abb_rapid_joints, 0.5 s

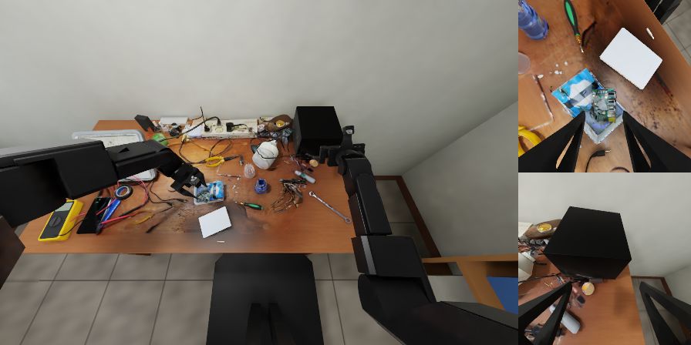R joints -6 7 -1 -87 0 1 35, 613 -268 165, 85 -9 -53, -2 -99 13, 99. L joints 51 -40 -89 64 -22 -55 31, 479 261 67, -23 -41 -88, -85 52 -2, 55. Torso joints 0. Base. Camera 219 26 668, 50 0 -87, 0 -100 0
T_ROB_R: MoveAbsJ [-6.4,7.5,-1.0,-87.0,0.1,0.6,35.5], vmax, fine, tool0;
T_ROB_R: g_MoveTo 99.4;
T_ROB_L: MoveAbsJ [51.4,-40.3,-89.3,64.1,-22.0,-54.6,31.5], vmax, fine, tool0;
T_ROB_L: g_MoveTo 54.8;
Set_torso [0.0];
Set_base [0.0,0.0,0.0];

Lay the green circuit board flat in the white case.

T_ROB_L: MoveAbsJ [51.0,-40.1,-89.8,63.9,-22.3,-54.5,30.9], vmax, fine, tool0;
T_ROB_L: g_MoveTo 55.3;
Set_base [-0.1,0.1,0.0];
